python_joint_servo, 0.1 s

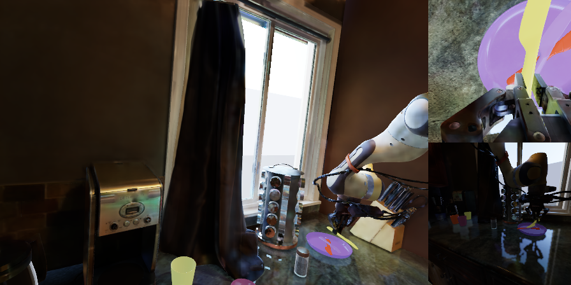R joints -38 25 2 -116 8 152 -24, 527 -381 84, 19 -6 -98, 33 94 1, 16. Camera 52 587 523, 86 -51 -9, -50 -86 8
arm.servo_j([-0.662, 0.435, 0.027, -2.021, 0.134, 2.657, -0.416])
arm.gripper.move(0.016)

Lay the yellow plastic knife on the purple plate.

arm.servo_j([-0.637, 0.476, 0.044, -1.944, 0.099, 2.610, -0.456])
arm.gripper.move(0.000)
